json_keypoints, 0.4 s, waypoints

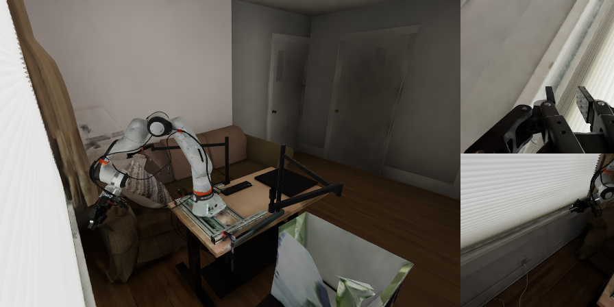R 599 -134 384, 65 49 -57, 32 50 80, 30. Camera 614 1090 1161, -57 -75 -35, -79 61 0
{"arm": {"points": [520.3, -193.3, 453.0, 590.7, -147.1, 364.0, 607.0, -121.7, 404.3]}}

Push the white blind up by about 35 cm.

{"arm": {"points": [515.3, -202.2, 403.2, 614.6, -163.4, 342.8, 625.0, -149.3, 389.5]}}
